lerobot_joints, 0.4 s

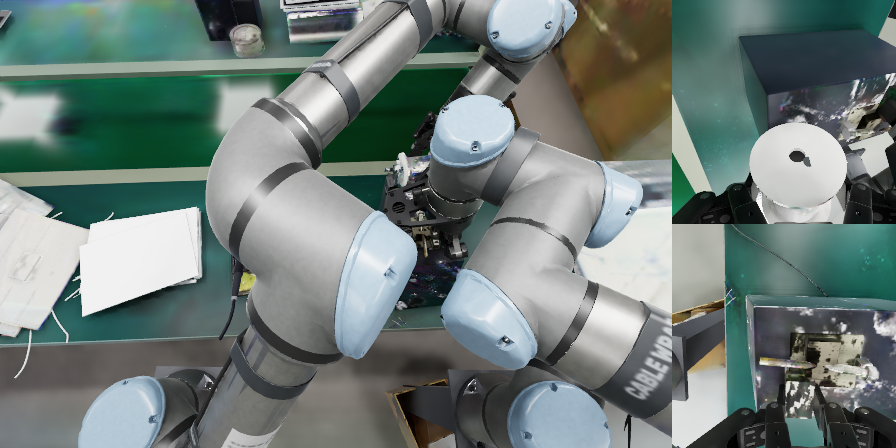R joints -37 -66 -128 -84 82 314, 299 -191 188, 4 -19 -98, 99 16 1, 27. L joints -128 -137 -40 -131 100 44, 433 -148 212, -36 51 -78, -93 -17 32, 68. Camera 56 -1 747, 44 2 -90, 1 -100 -1
{"right_j1.pos": -36.9, "right_j2.pos": -65.7, "right_j3.pos": -128.2, "right_j4.pos": -83.6, "right_j5.pos": 81.8, "right_j6.pos": 314.1, "right_grip.pos": 31, "left_j1.pos": -128.2, "left_j2.pos": -136.9, "left_j3.pos": -40.0, "left_j4.pos": -130.6, "left_j5.pos": 100.3, "left_j6.pos": 43.6, "left_grip.pos": 78}

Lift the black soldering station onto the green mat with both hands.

{"right_j1.pos": -36.8, "right_j2.pos": -66.2, "right_j3.pos": -128.7, "right_j4.pos": -83.4, "right_j5.pos": 82.1, "right_j6.pos": 314.2, "right_grip.pos": 0, "left_j1.pos": -128.2, "left_j2.pos": -137.4, "left_j3.pos": -40.4, "left_j4.pos": -130.8, "left_j5.pos": 100.4, "left_j6.pos": 43.5, "left_grip.pos": 33}
